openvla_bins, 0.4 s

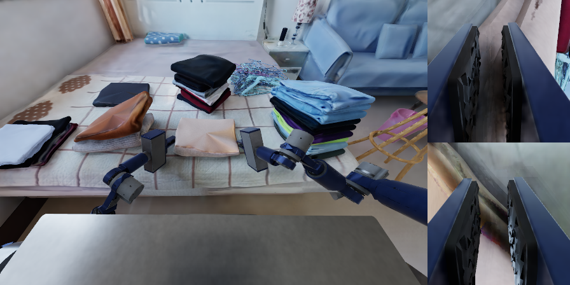R 126 2 655, -19 -16 97, 27 94 21, 11. L -194 -16 668, 32 -38 87, 14 -89 -44, 9. Base. Camera 539, 2 -65 -76

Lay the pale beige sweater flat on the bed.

134 126 123 127 123 129 31 126 127 123 126 132 130 27 128 128 128
